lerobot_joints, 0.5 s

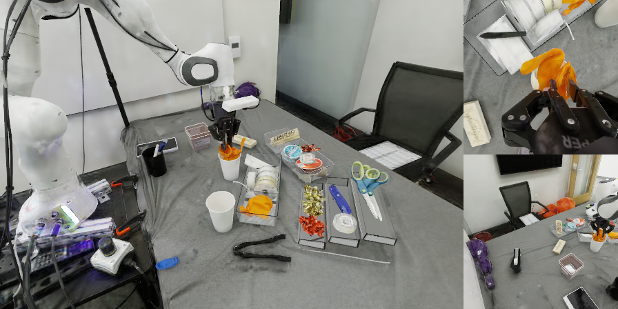R joints 44 24 -45 -123 7 136 -111, 543 -36 150, -8 -20 -98, -96 -25 13, 28. Camera 250 -729 623, 34 75 -57, 89 -44 -6
{"j1.pos": 44.4, "j2.pos": 24.3, "j3.pos": -45.1, "j4.pos": -123.4, "j5.pos": 7.2, "j6.pos": 135.6, "j7.pos": -110.7, "grip.pos": 31}

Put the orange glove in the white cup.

{"j1.pos": 42.2, "j2.pos": 27.1, "j3.pos": -43.1, "j4.pos": -122.2, "j5.pos": 9.6, "j6.pos": 137.3, "j7.pos": -112.3, "grip.pos": 47}
